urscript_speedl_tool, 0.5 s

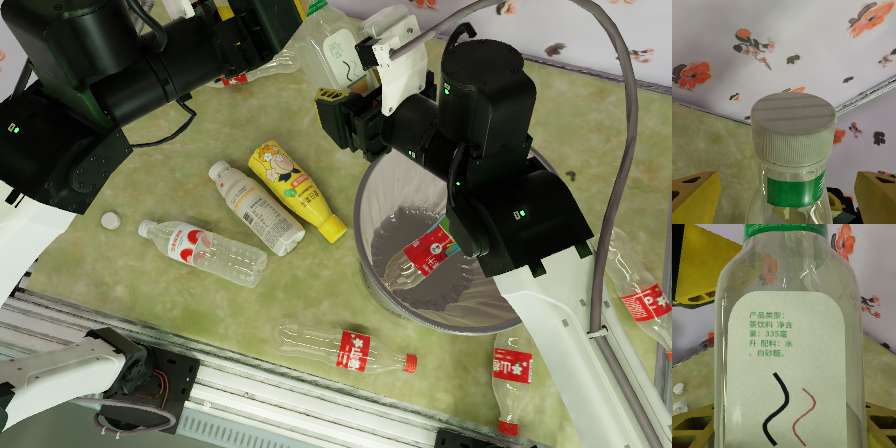R 11 419 264, -65 36 67, 74 11 66, 47. L -51 355 304, 76 19 62, 51 -77 -38, 67. Camera 773, 1 97 25, 100 -1 0

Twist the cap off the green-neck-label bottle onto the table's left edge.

speedl(in_tool([-0.037, 0.049, -0.100, 0.11, -0.21, -0.62]), a=5) # right
rq_move(190) # right
speedl(in_tool([-0.063, 0.034, -0.035, -0.28, -0.50, -0.07]), a=5) # left
rq_move(72) # left
